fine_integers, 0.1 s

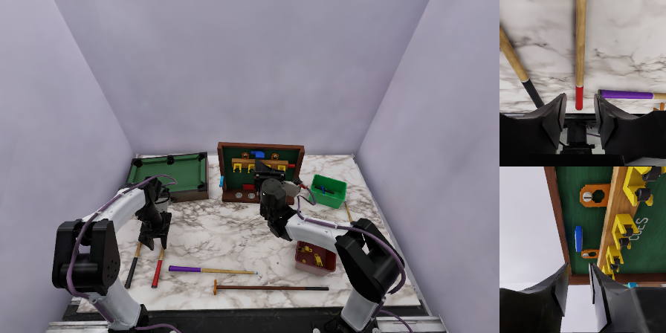R 458 -53 253, 100 -7 -1, -1 -2 -100, 30. L 260 305 60, -6 -2 -100, 6 -100 1, 37. Camera -96 -5 840, 68 -2 -73, -2 -100 1
45830,-5261,25292,-11940,12606,-12688,3005,26037,30468,6045,31252,951,-961,3670

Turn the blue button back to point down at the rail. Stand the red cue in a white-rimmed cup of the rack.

45800,-5257,25295,-11940,12605,-12688,2988,26243,30897,5946,31581,433,-1319,3662
